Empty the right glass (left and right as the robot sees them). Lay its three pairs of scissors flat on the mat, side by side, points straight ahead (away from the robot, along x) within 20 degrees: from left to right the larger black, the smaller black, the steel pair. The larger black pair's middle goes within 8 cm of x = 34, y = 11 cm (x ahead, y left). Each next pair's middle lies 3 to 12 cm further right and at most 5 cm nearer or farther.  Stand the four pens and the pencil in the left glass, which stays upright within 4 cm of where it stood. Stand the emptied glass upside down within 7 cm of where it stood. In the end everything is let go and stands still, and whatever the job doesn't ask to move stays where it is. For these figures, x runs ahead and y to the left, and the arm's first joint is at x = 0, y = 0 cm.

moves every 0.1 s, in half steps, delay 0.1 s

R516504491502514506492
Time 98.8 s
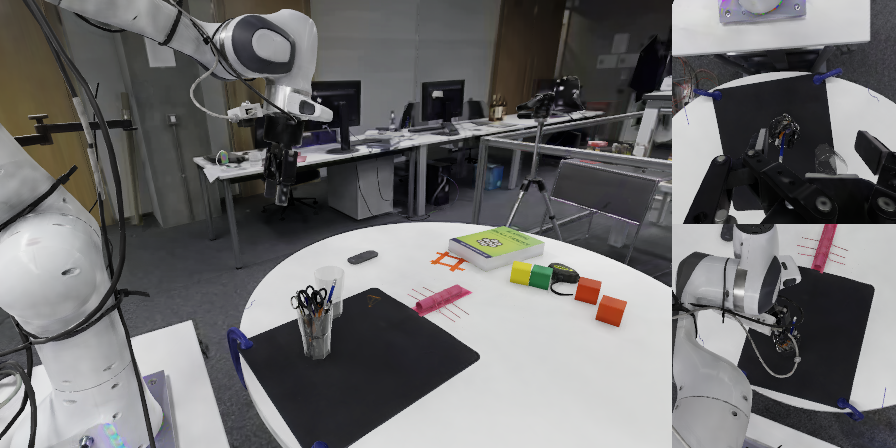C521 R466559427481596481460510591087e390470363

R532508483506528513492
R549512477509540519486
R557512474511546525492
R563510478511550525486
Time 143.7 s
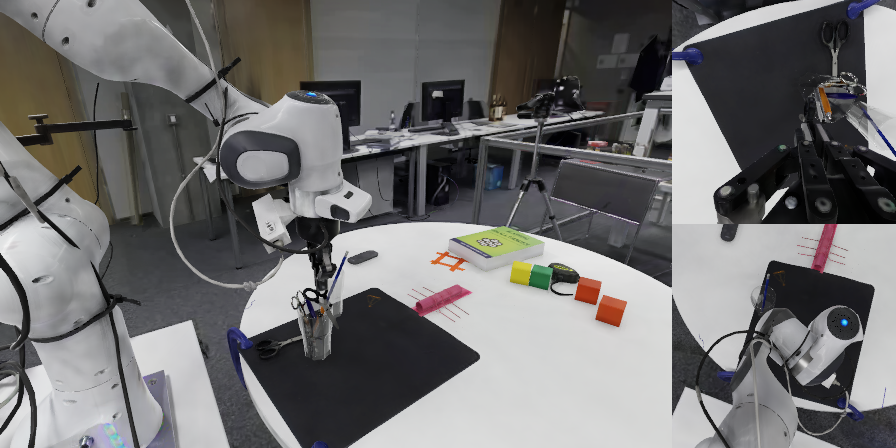C521 R488595405498598518470482594008e393470362

R503596495500492494492
R496582490499492493492
R492566488499492493492
R485554486499492493492
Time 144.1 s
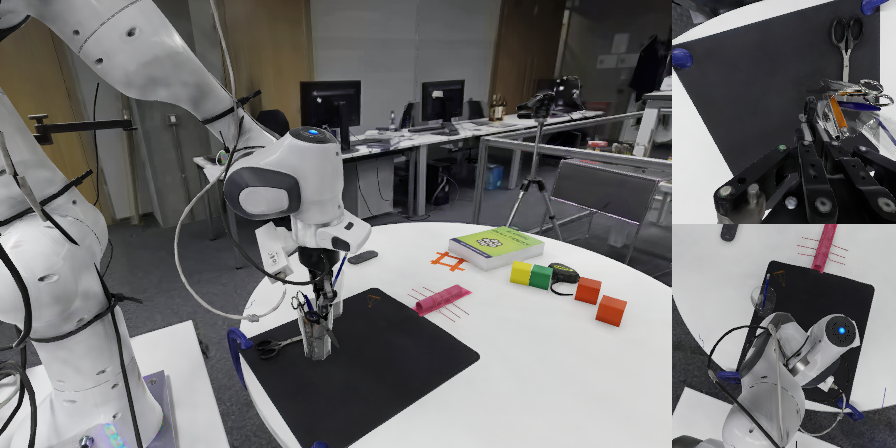C521 R488607405498598519470481594008e402469365

R481546484499492493492
R469546482499492496492
R457546481497494500492
R448550479500494503492
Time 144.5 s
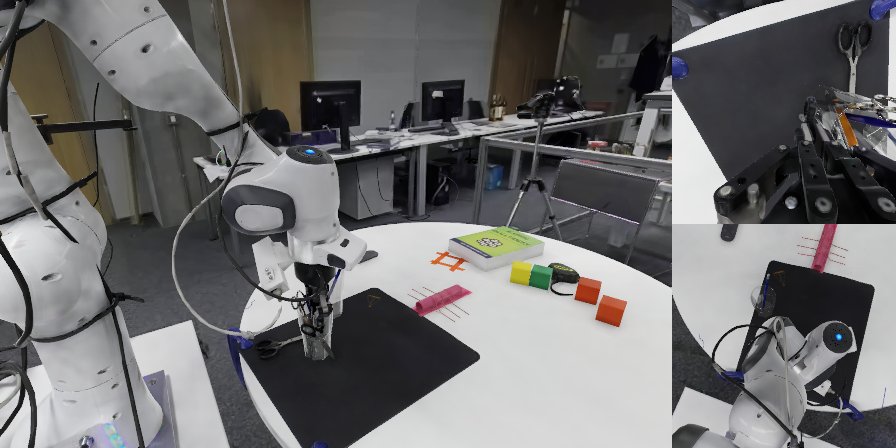C521 R484613404496598519471481594008e405470367

R441552477501496504492
R427566473506496510492
R416580470509496513492
R412594468513496515492
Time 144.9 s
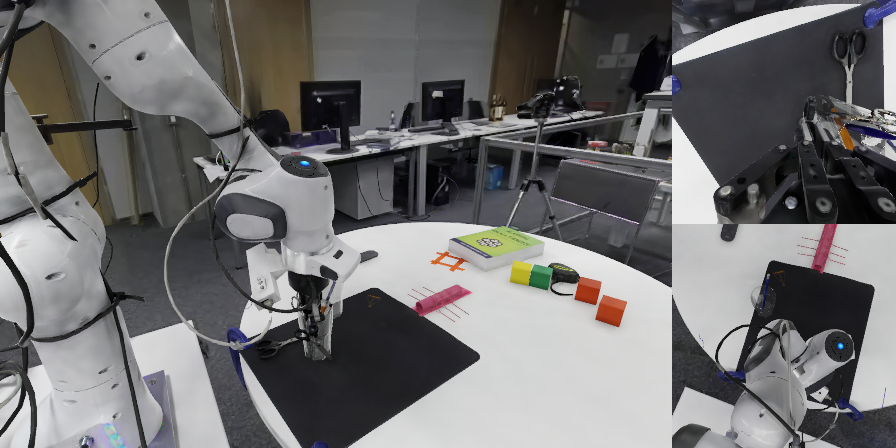C521 R481615403494597524474475593008e407470366

R419596467513496515492
R442580466506494510492
R456574467511494509492
R465564472515494508492
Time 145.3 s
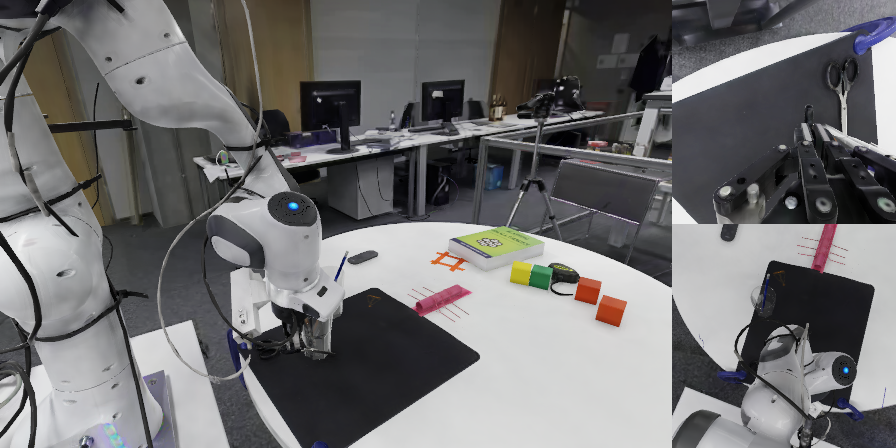C521 R471625402487593535478463590009e414471369

R471560475519494507492
R480548477512494505492
R485542476514494504492
R486538478517494504492
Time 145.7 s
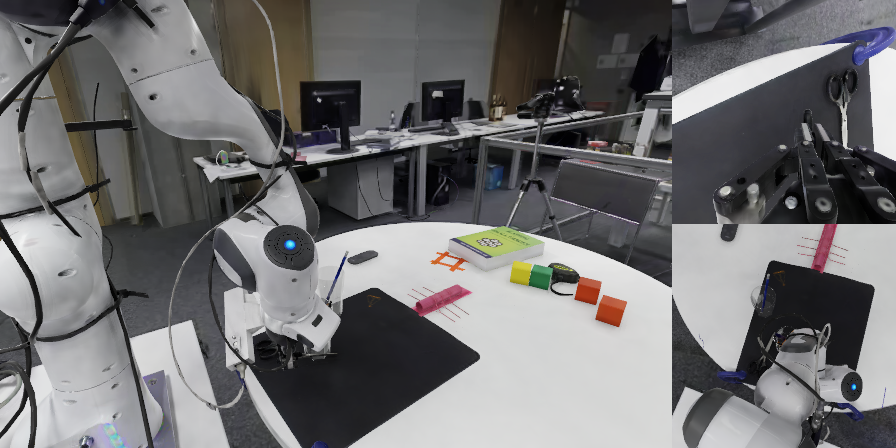C521 R468630402484588545480453586008e421472371

R485538476520496504492
R486536475517496504492
R486536475520496504492
R486536475524494506492
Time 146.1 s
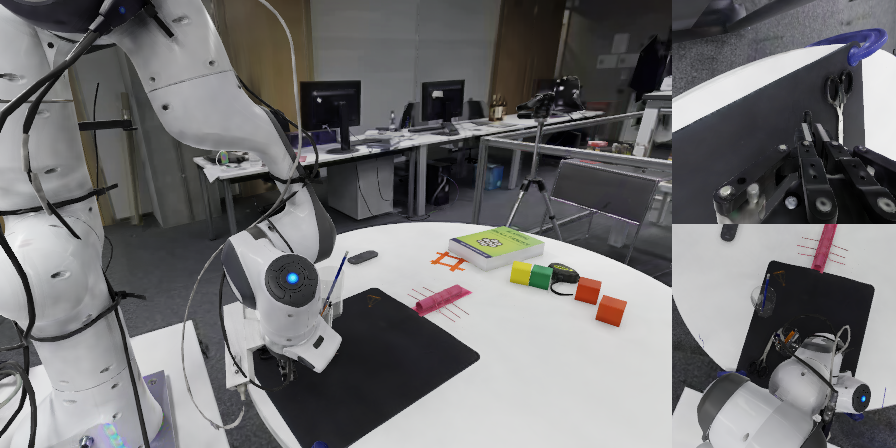C521 R468632401482582554482443580008e427474373

R483536475526494506492
R485534476517494504492
R485530479507496502492
R484524482
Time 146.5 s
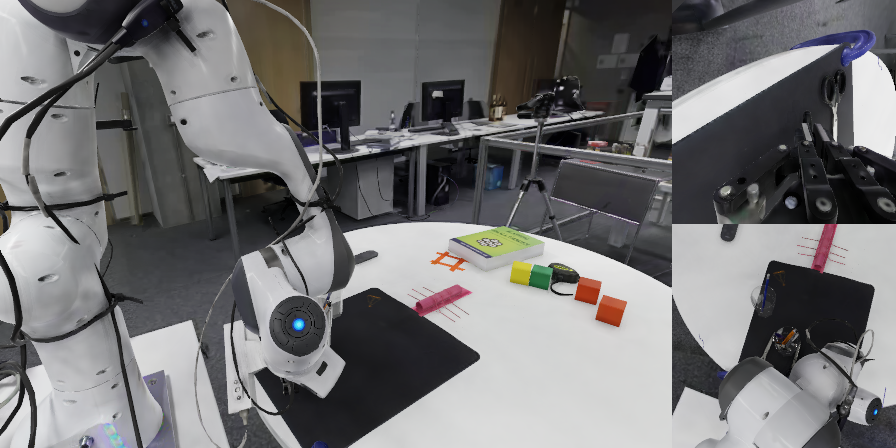C521 R468634400480574565484432572008e435477373

R483520483497496500492
R483520483494496500492
R482520482494496500492
R482518482494496500492
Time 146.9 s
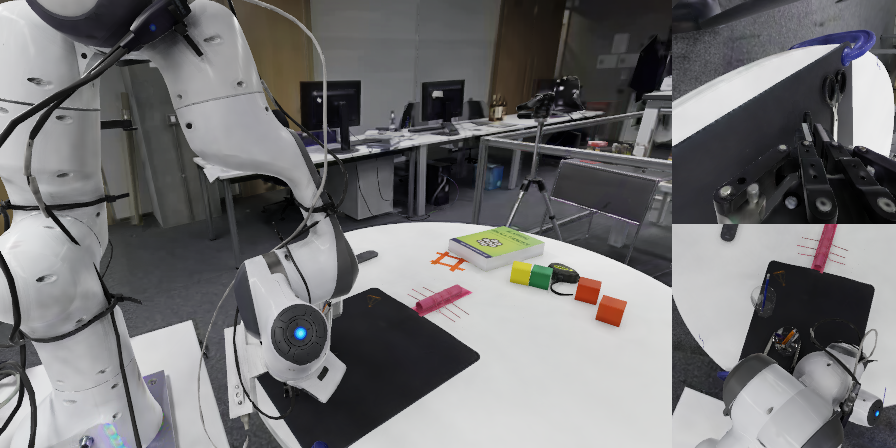C521 R468635400480573566483431571008e438478373

R483516483494496500492
R487514485
R490510488
R492504491
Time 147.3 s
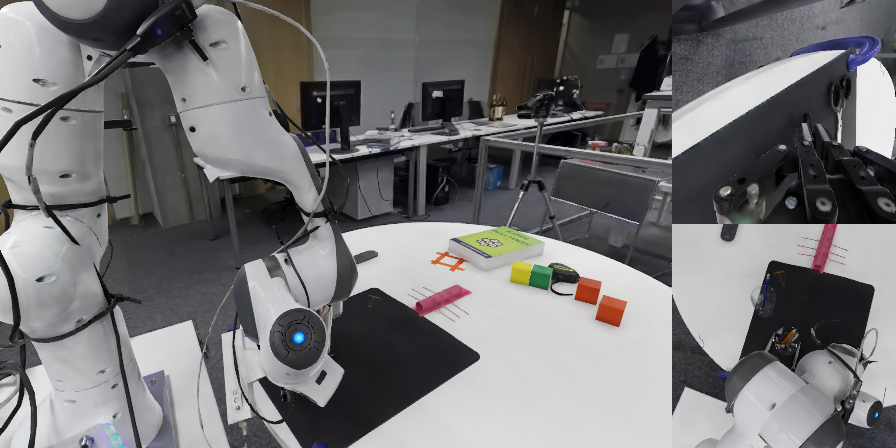C521 R466637399479573564482432571009e439479374

R495500494
hold
hold
hold
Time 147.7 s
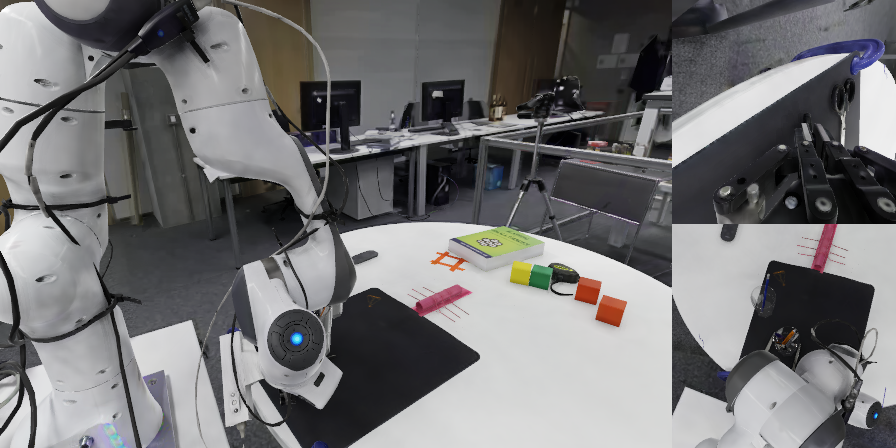C521 R466637398479574564482433572009e439479374

hold
R502496499500500500514
R502494499500500500510
R502490496500500500519
R506482500503500500511
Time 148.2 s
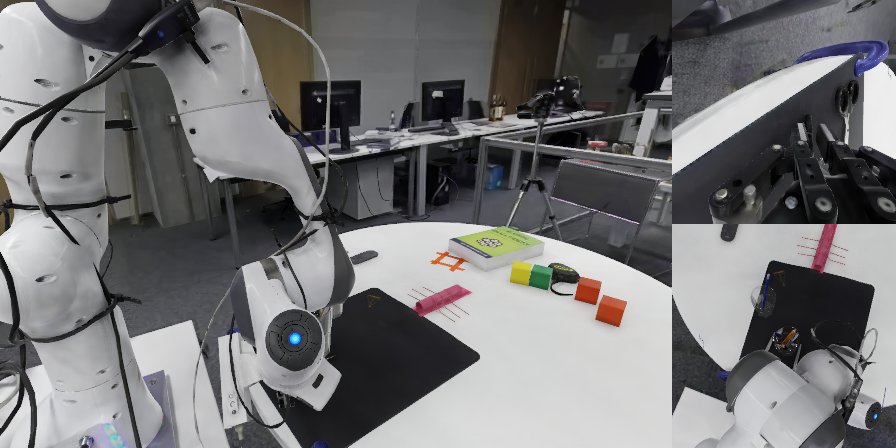C521 R465638397478575562482434573020e439479374

R511474498503500500515
R515466495504502499507
R521446487504502499508
R524428482506502498500
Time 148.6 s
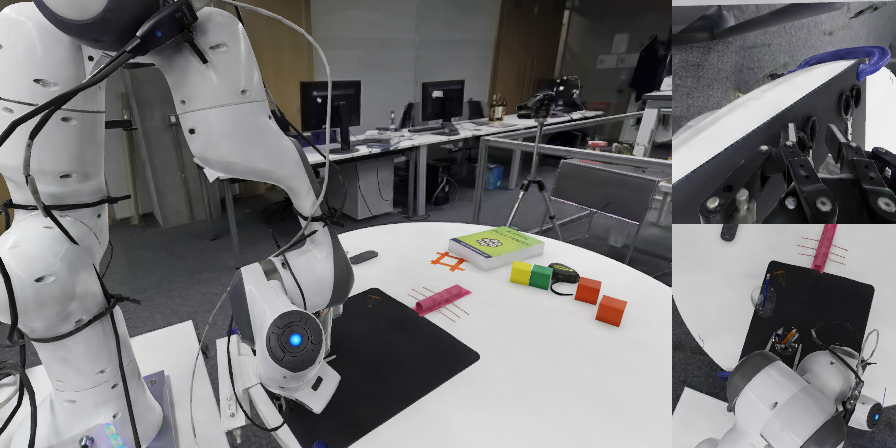C521 R465638394477576561482435574034e437478372

R526394481506504498500
R522364486509504498500
R516340515509504498500
R511328543510504496500
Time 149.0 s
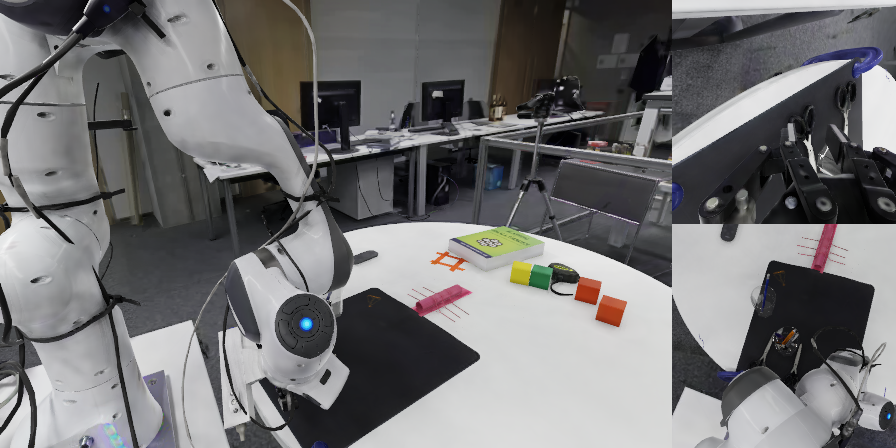C521 R468627388476577559481437575036e427474366

R502364548510504496500
R495392555500496497500
R490418559492488499500
R490436564480480501500
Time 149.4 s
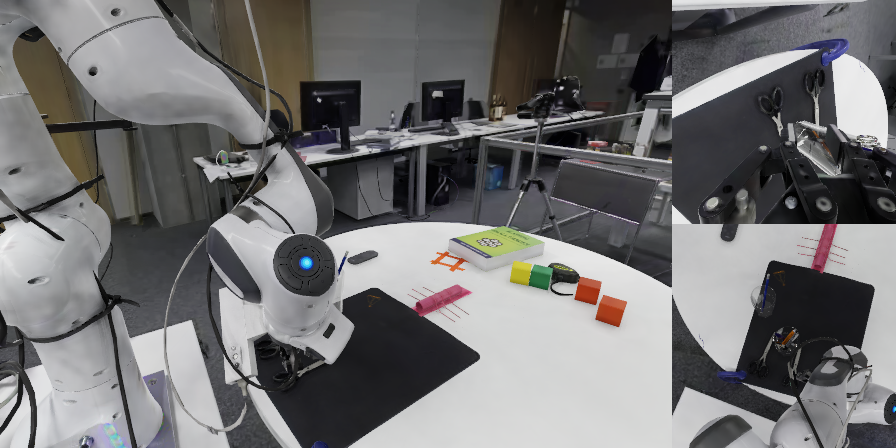C521 R470612393478579558479439576036e408470361

R494446569473476502500
R498454565467474499500
R507460563465474499500
R510466560462472499500
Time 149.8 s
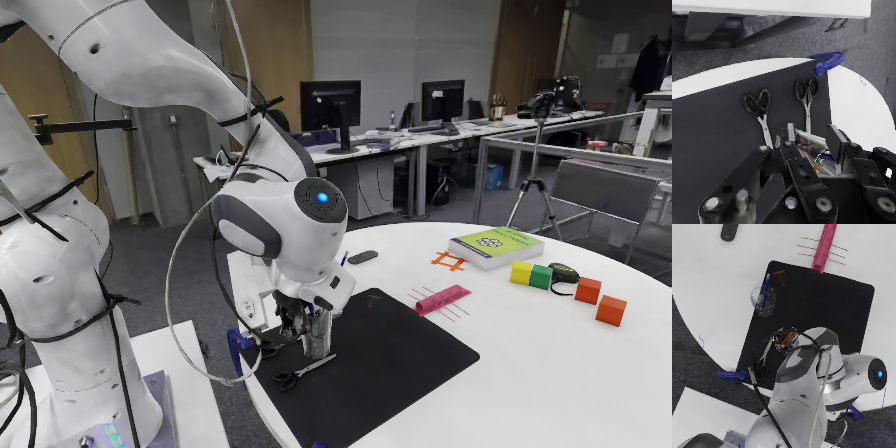C521 R469607402471587541469451581036e402470362

R510470557462472499500
R510474557460472500495
R510476557459472501495
R509480556457472503495
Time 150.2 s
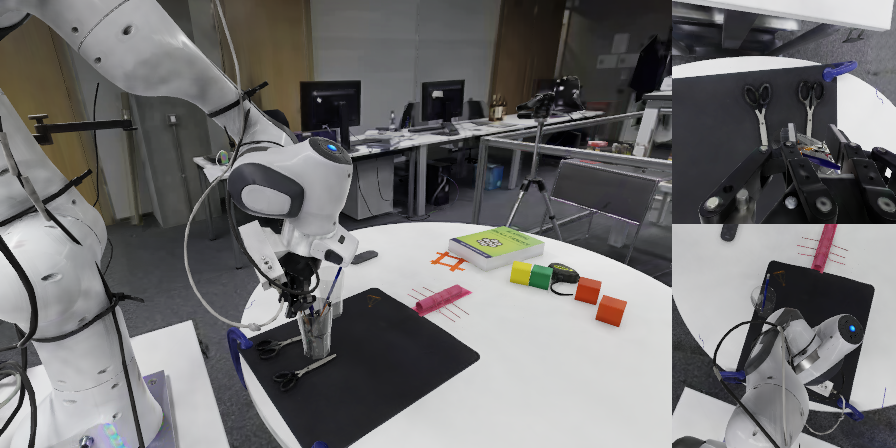C521 R471605409471594518455470584031e402469365

R509482556457472505500
R507484554456472507500
R509484553456472507500
R509484553454472505500
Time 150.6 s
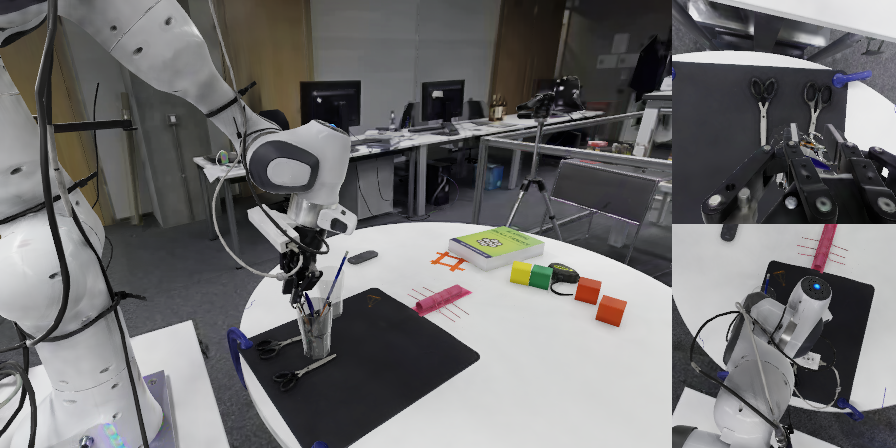C521 R472604416472596494441488580030e407470371

R510484552453472506500
R510482552451472505500
R513482552450474503500
R515482551452474502500
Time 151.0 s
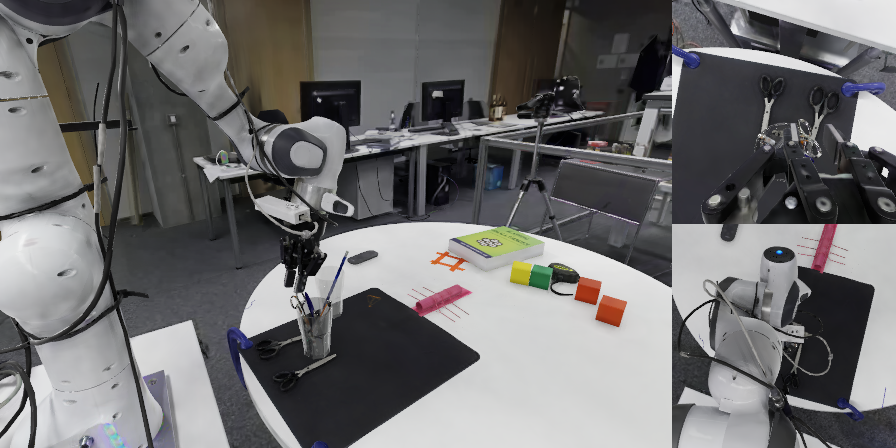C521 R473603423475592469429504570030e416472379

R515482551450474501500
R515480548450474501495
R516480547450476501495
R514482535462484501500
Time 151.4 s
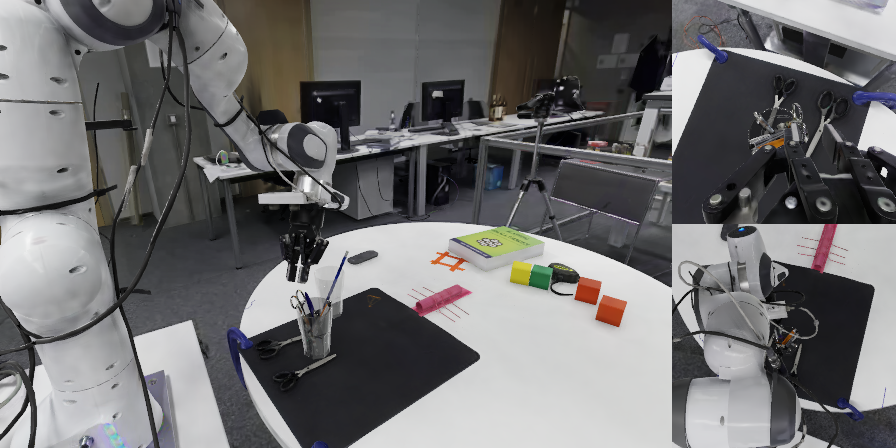C521 R473603430483583447419519556025e424476388

R515482532465486499500
R514480525465488499500
R512476524466488498500
R509482516472490498500
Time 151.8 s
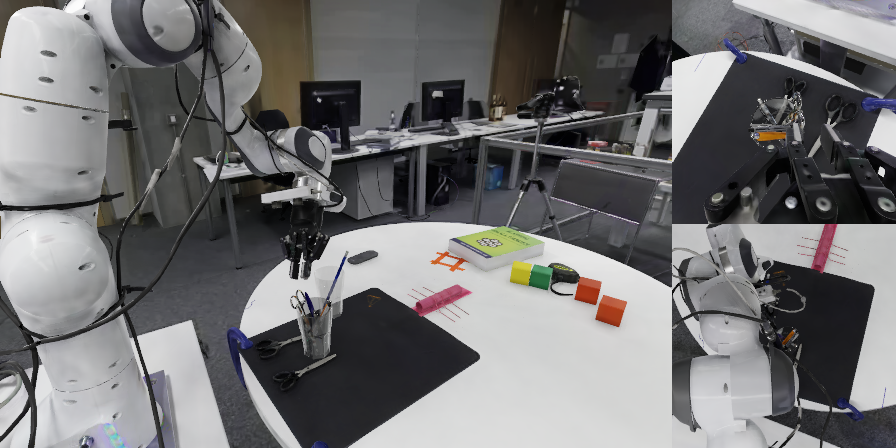C521 R475604434489575435415526545025e430481396

R507488508475494498500
R507490496477496498500
R506490492479496497500
R508486493482496497500
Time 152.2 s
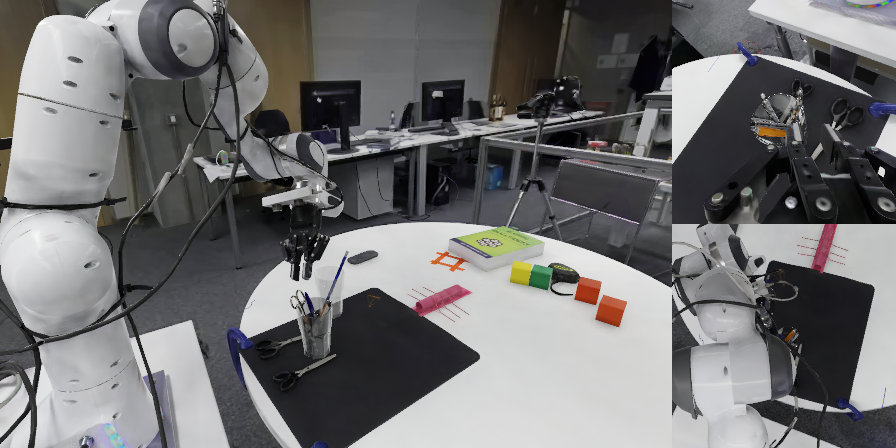C521 R475606434492570429412529539025e433485401

R505480496486498496500
R503476500489500496500
R503472500489502496500
R503470500490504498500
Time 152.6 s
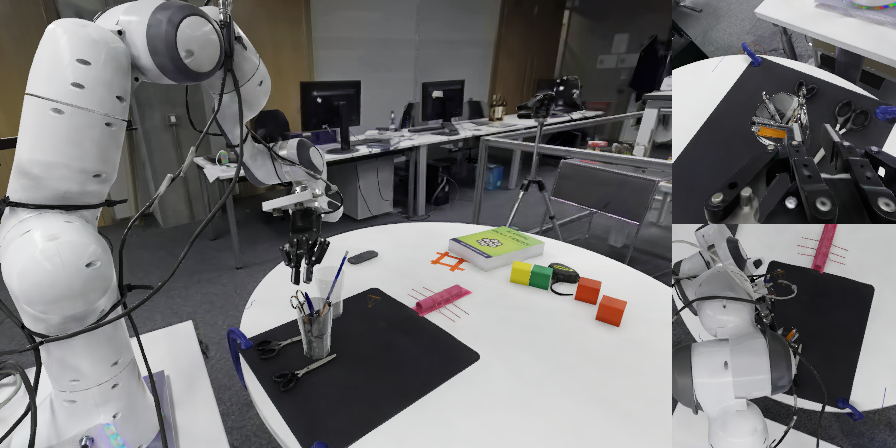C521 R475607434493568427412530536025e433486402

R503470500490504498500
R503476500492502497500
R500484500493502498500
R499494498
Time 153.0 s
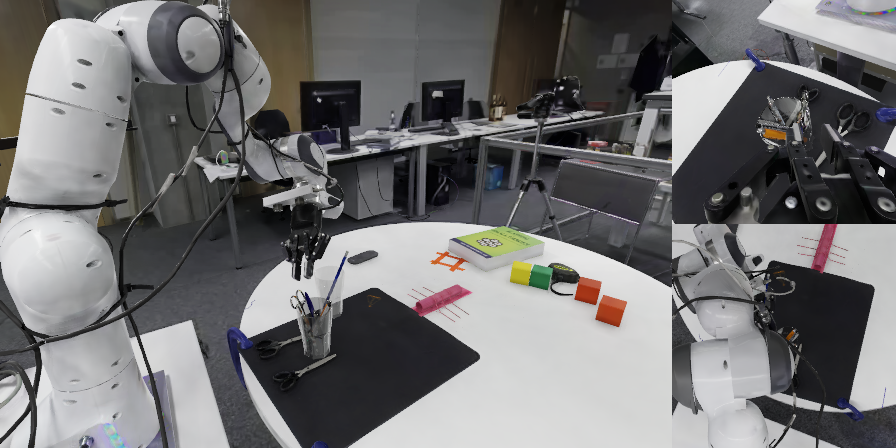C521 R476604434494566425413532536025e433486403

hold
hold
hold
hold
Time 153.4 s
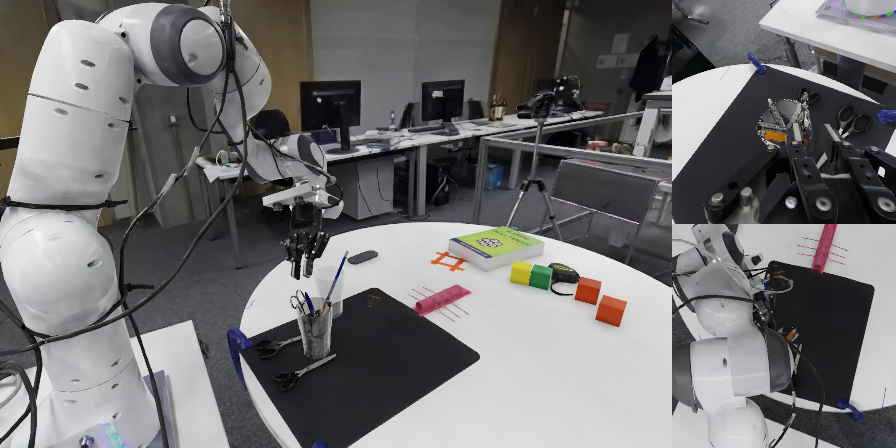C521 R476604434493565424413533536025e434486403

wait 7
R498512483503504495500
R495528467505506490500
R493538456506506492500
R492544451508502493500
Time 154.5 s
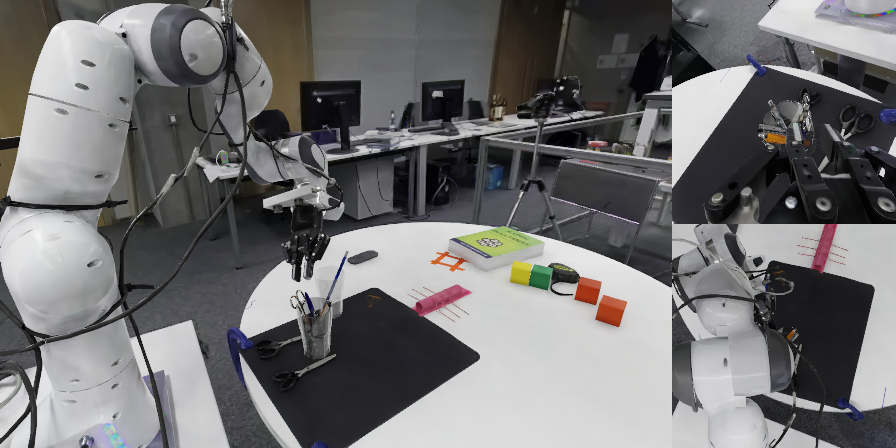C521 R476606432492565424414535538025e434486403

R492536457506500495500
R493526467507500496500
R493516480507498496500
R494510487507498496500
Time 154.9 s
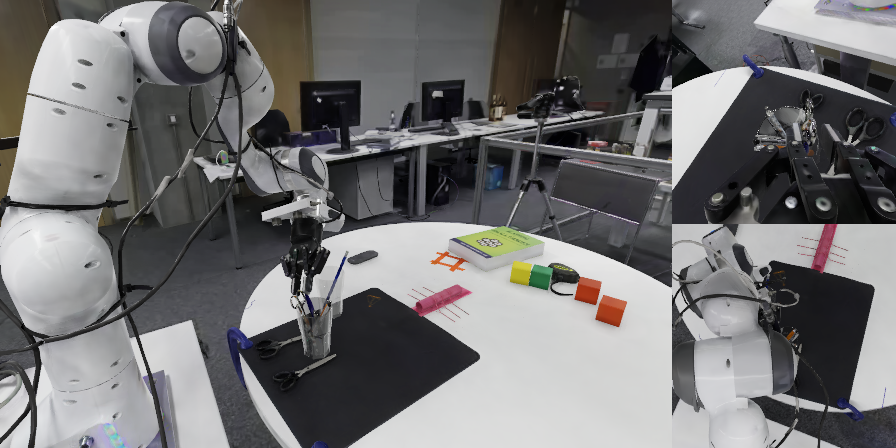C521 R475611427492565424415535539025e435486402

R495504491506498498489
R496504493506498498489
R496504493506498498492
R496504493506498498500
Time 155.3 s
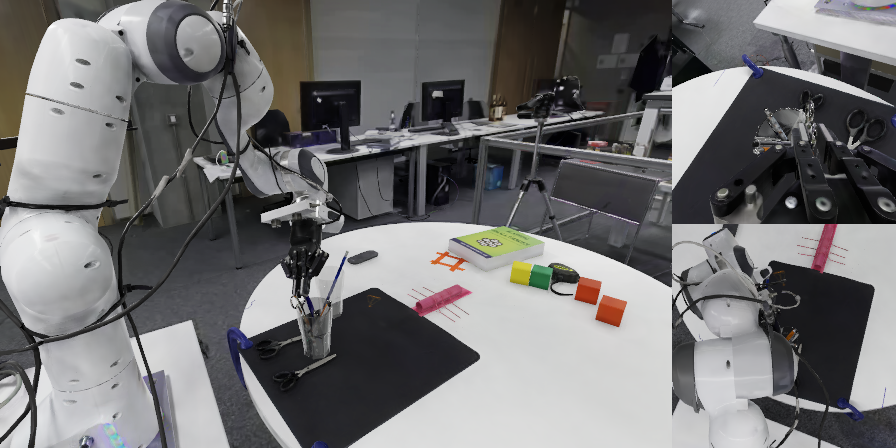C521 R475611426492565425415535539014e434486401

R496502493
R498500494
hold
hold
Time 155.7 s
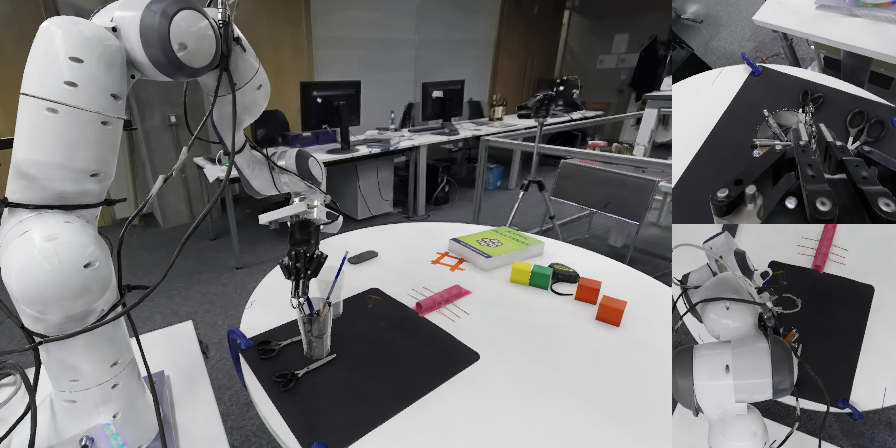C521 R475611425494567426415535539014e433484400

hold
hold
R503502503500500500485
R503502503500500500485
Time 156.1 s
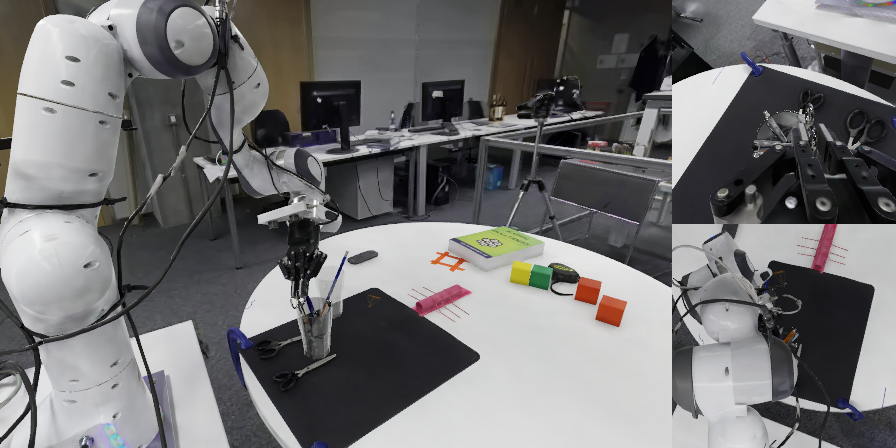C521 R475611425494567426415535539012e433484400

R501502502500500500488
R501502502500502500495
R501502502500502500495
R501502502500500500495
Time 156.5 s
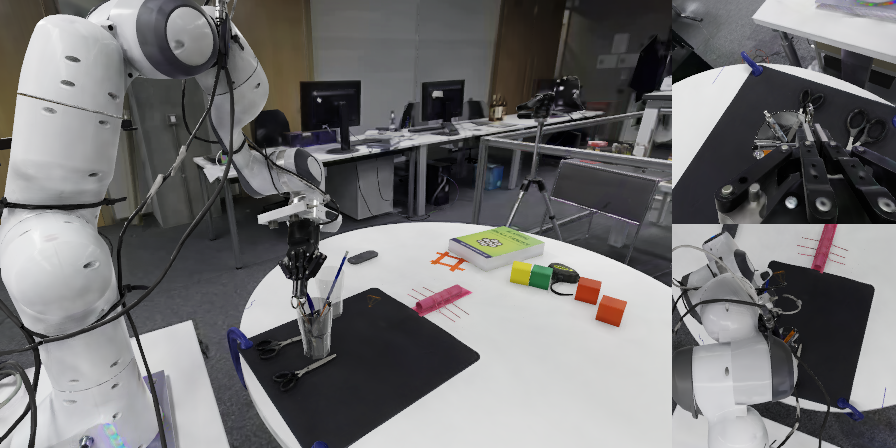C521 R475611425494567426415535540005e432484399

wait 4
R498482504
R498460504
R488422510
R479388515
R471354515
R463336516
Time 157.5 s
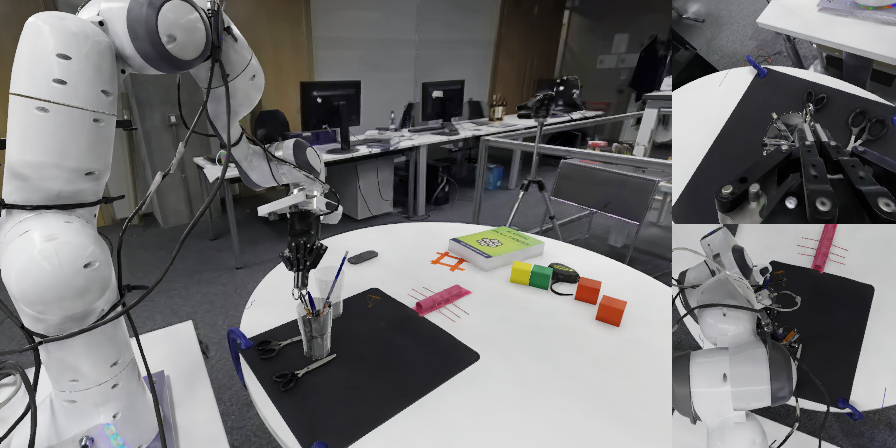C521 R475601427495568427416537540005e429481397

R467326510498500507495
R471324506498500507495
R476372502499500508495
R477422501499500508495
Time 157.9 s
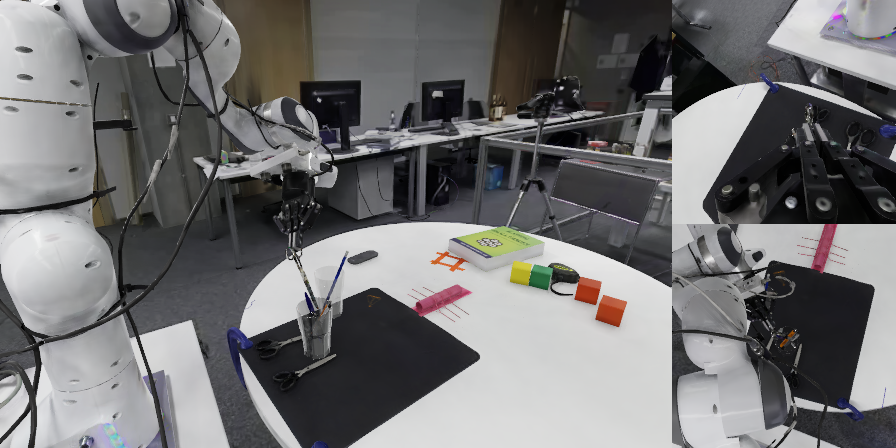C521 R474578428496568427417539540005e421476391

R476464500498498510495
R477486498496498511495
R476490500496500511495
R476490500496500511495
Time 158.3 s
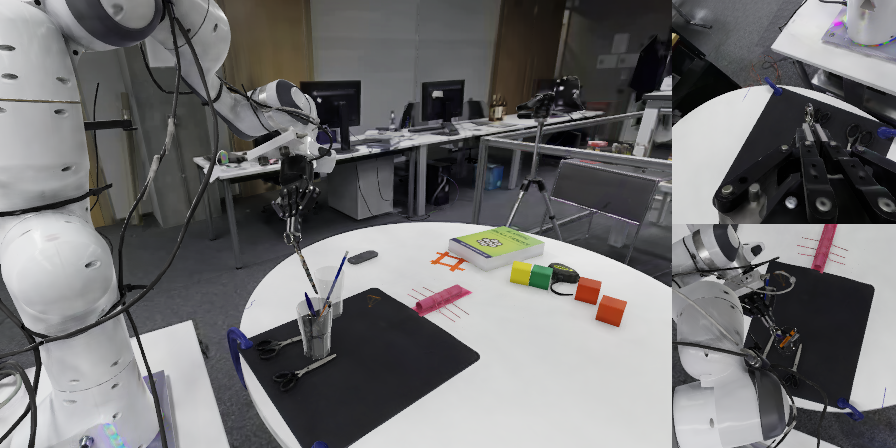C521 R473575428496568427417538540005e419475389

R483492502497500508495
R490492504
R497494505
R501496504
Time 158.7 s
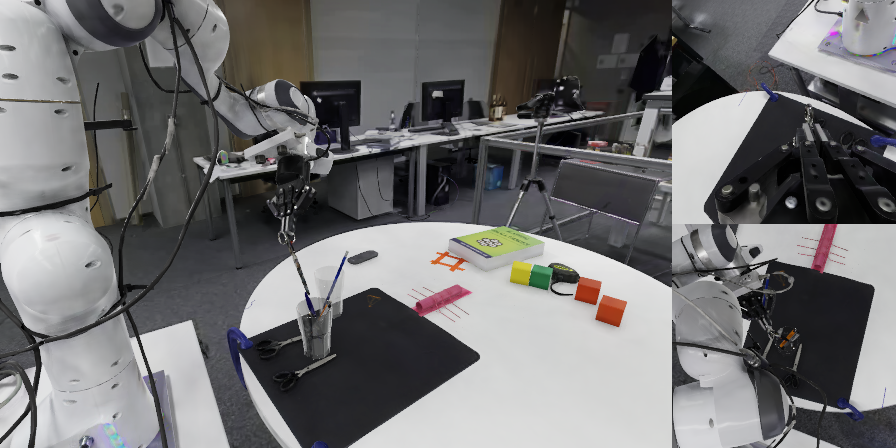C521 R471574428494567426415536539005e418475389

R503500503
hold
hold
hold
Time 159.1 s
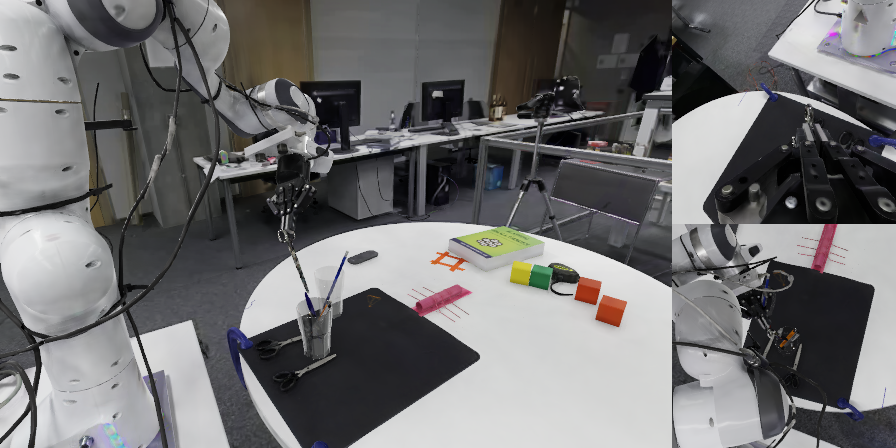C521 R471574428494567426415536539005e419475389

hold
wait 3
R508504482513510494495
R515508463522520489495
R522512446532530483495
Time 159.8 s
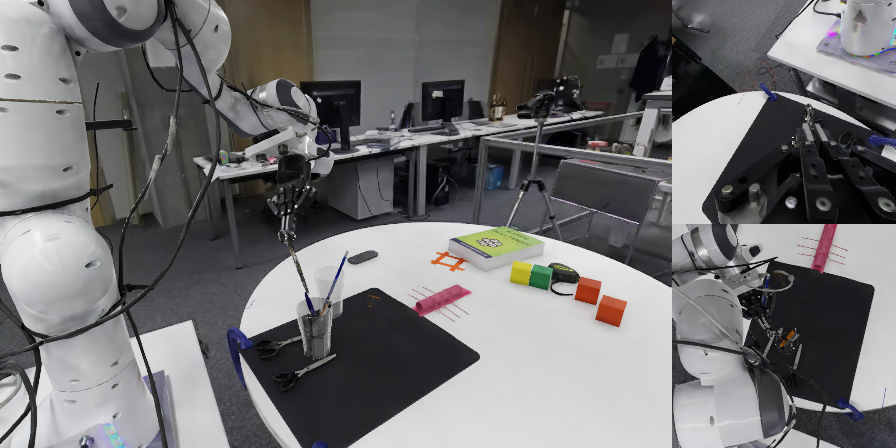C521 R472574428491568428416535543005e418474388

R523514432539534477495
R520516428542536475495
R514516427543536473495
R510518428542536472495
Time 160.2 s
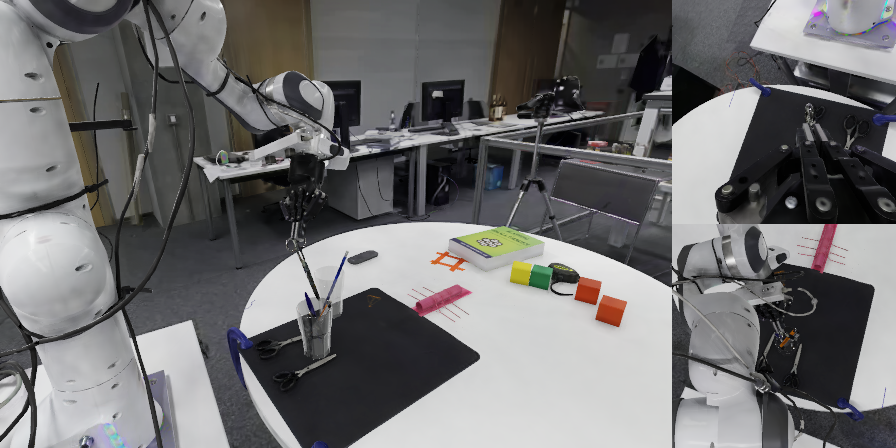C521 R478576420485581443428531562005e413472379

R508518430542536472495
R508522430542534472495
R508522433540534473495
R509526434540534473495
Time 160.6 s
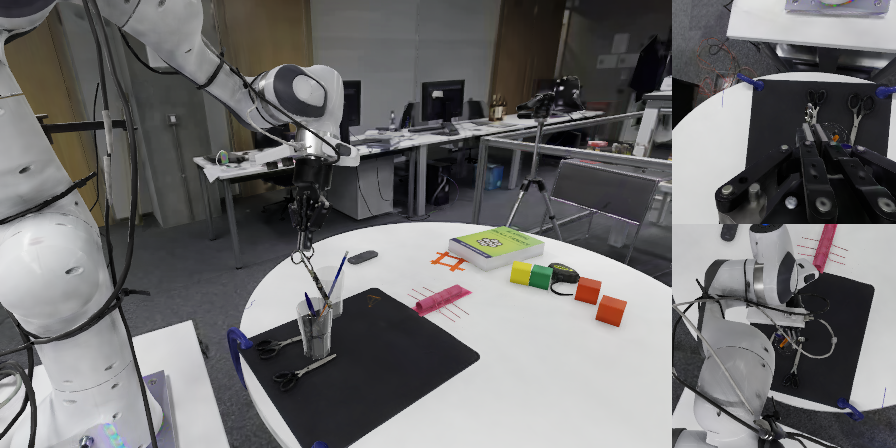C521 R481577410485591461444525579005e403470370

R509528437539534474495
R507532441539534474495
R507536444536534474495
R505542451533530477495
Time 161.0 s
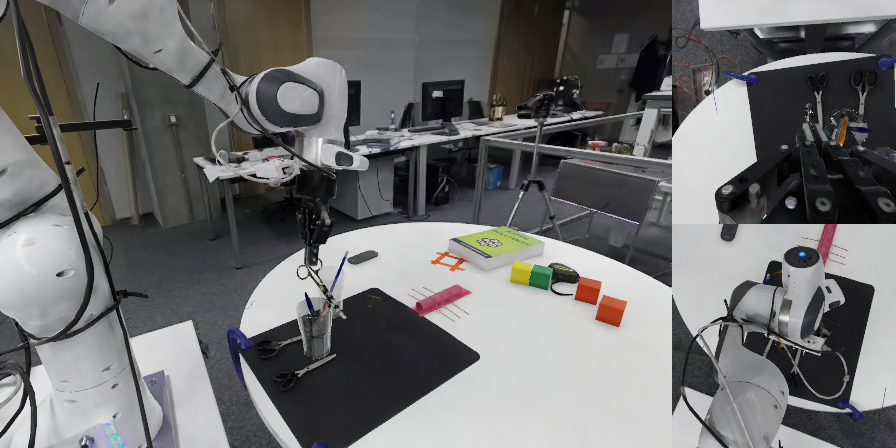C521 R485581401489597480460514591005e395470362

R505548454531528478495
R503558461528524481495
R501568465527522482495
R498582476519514486495
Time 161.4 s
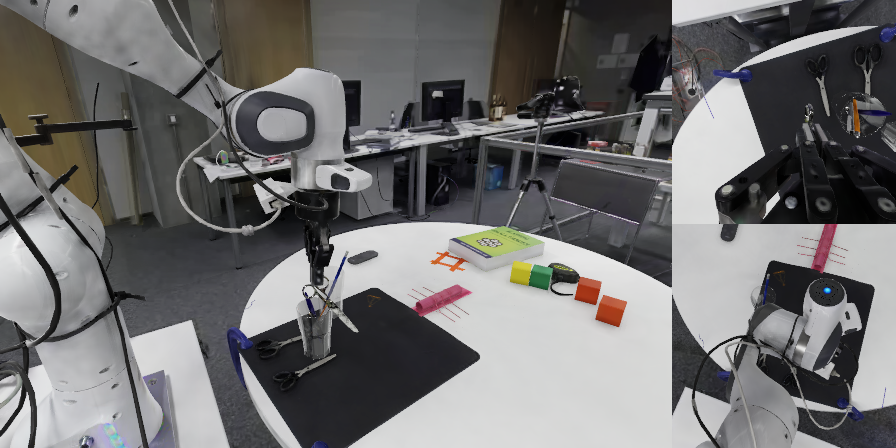C521 R487588395495600494474504596005e391470359

R493594485514508488495
R492582494509502492495
R495590497506500495495
R499596498
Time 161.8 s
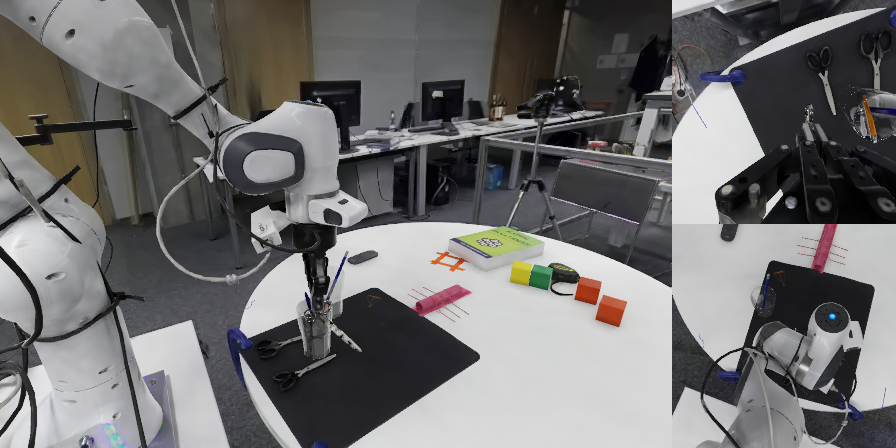C521 R487599393498600499478501598005e395470360

R499592498
R493580495
R488564492
R482552492
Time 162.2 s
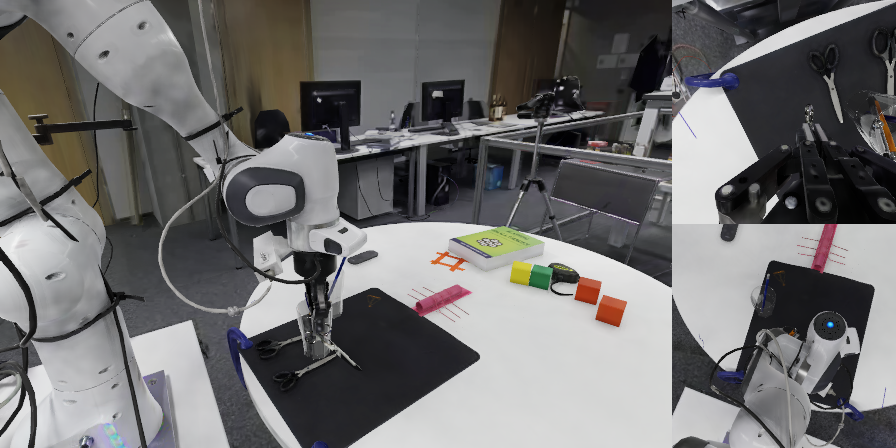C521 R486610393498600499479501598005e403469363

R478546490
R471550491505498496495
R465556490505498496495
R457560484514498498495
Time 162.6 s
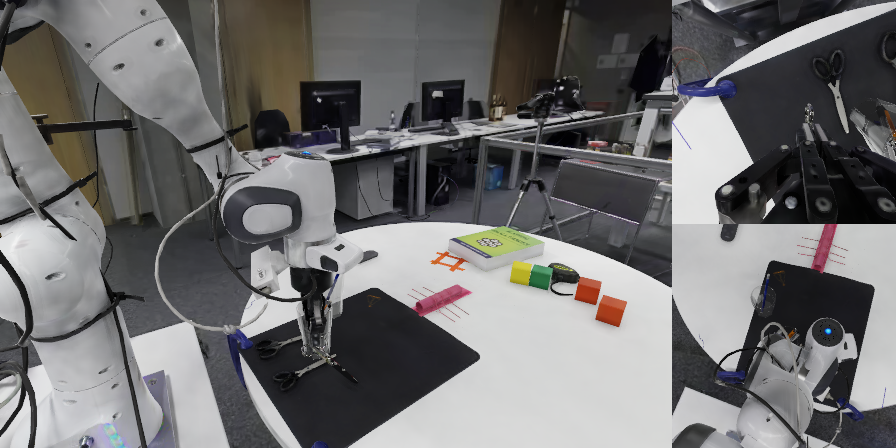C521 R484617392498600499479500598005e407470365

R452564478521498500495
R450568469532496504495
R450572464536496506495
R463556469527496503494
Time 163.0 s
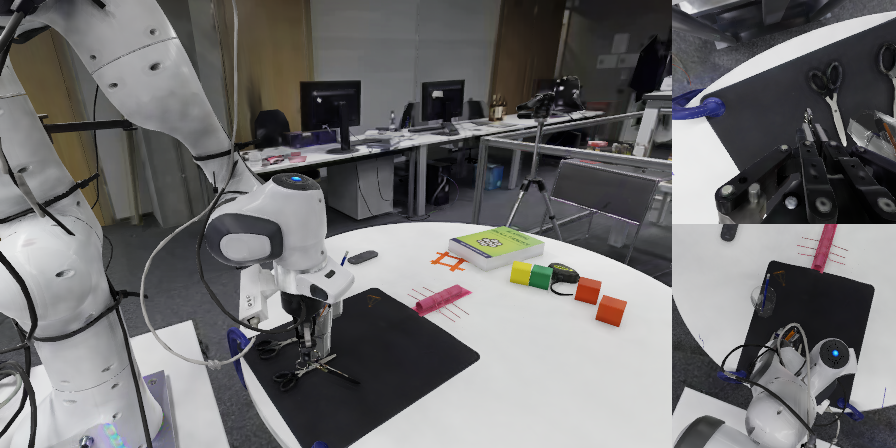C521 R479624390495599515480484597006e412470366

R470554468528494502495
R475550468530494504495
R482540473524494503495
R486536475526496506495
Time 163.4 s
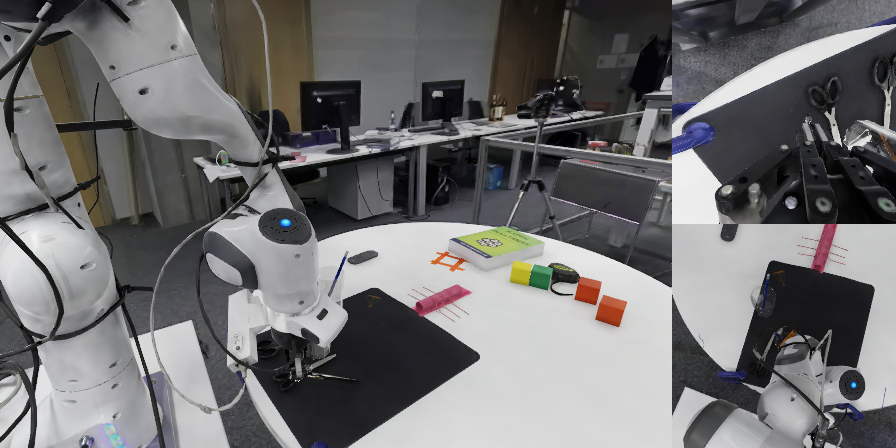C521 R475629388494595532480467592005e418471368

R489534478528496508495
R489530478524496506495
R492530472524498506495
R489528472525498508495
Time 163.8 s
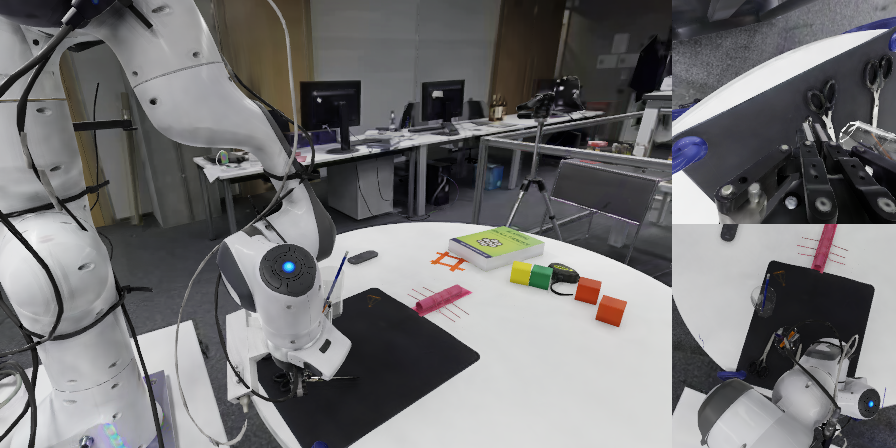C521 R475632387490588546480453586005e426473371

R488528474525498508495
R488528471528500508495
R488530471529500509495
R488528471526500509495
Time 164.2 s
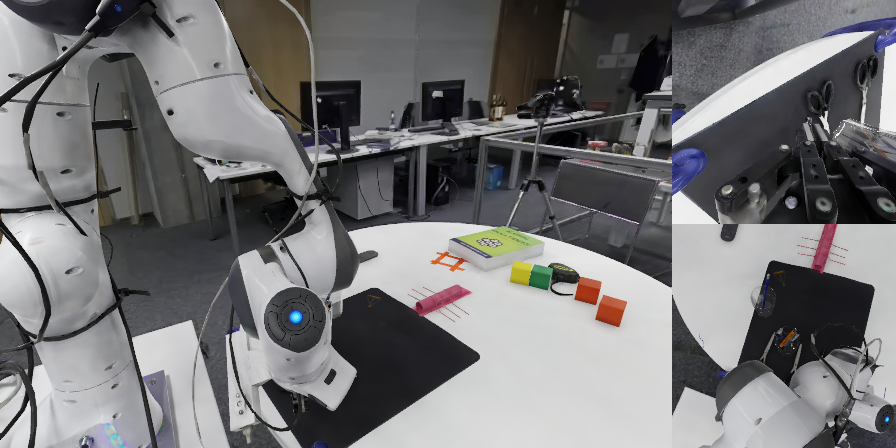C521 R475634386487579560482439577005e434477372

R489524475517500507495
R489522478507500505495
R487518485
R485514486
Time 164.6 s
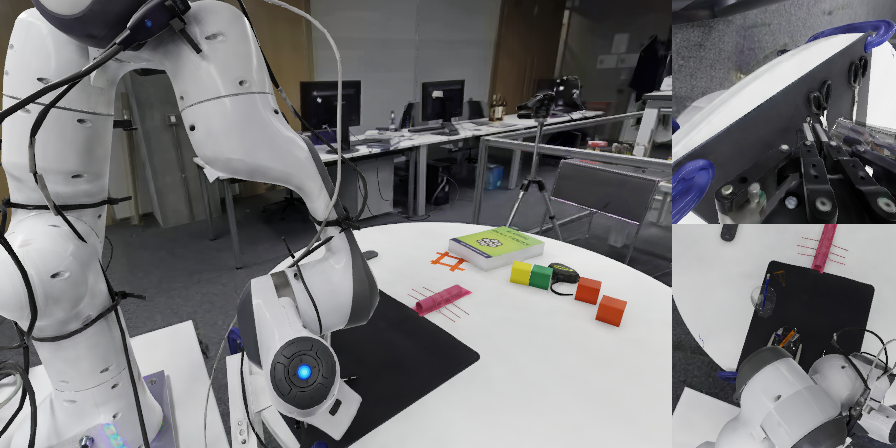C521 R476635385485573566483432571005e442480373

R484512487
R484512487
R484512487
R484510487
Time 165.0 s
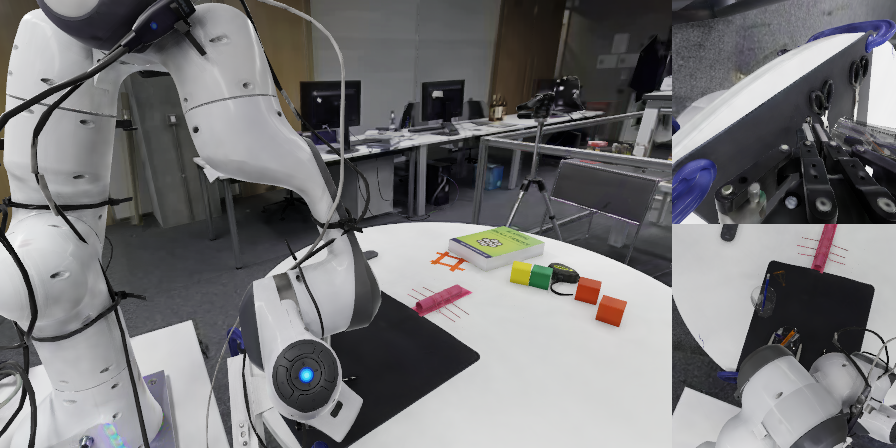C521 R476636384485573566483432571005e443481374

R485508489
R488506492
R492502497
R496502498
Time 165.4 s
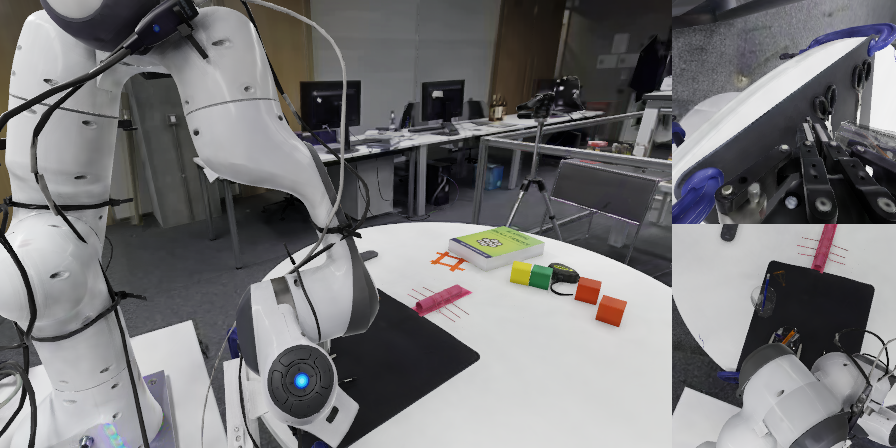C521 R474637383485573566484432572005e443481374

hold
hold
hold
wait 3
R501498502499500498514
